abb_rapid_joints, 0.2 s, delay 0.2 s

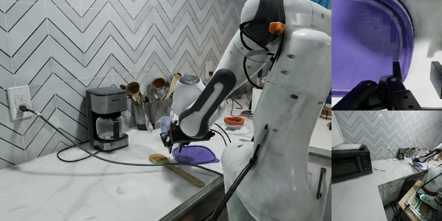R joints 34 -17 -87 -145 -53 164 42, 395 375 39, 32 29 -90, -66 75 1, 35. Camera -535 -57 483, 86 44 -26, 45 -89 0
MoveAbsJ [33.8,-17.1,-86.5,-144.7,-53.4,164.5,41.9], vmax, fine, tool0;
g_MoveTo 35.2;

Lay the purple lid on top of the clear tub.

MoveAbsJ [50.5,-13.4,-103.9,-143.3,-53.6,168.7,42.9], vmax, fine, tool0;
g_MoveTo 35.4;
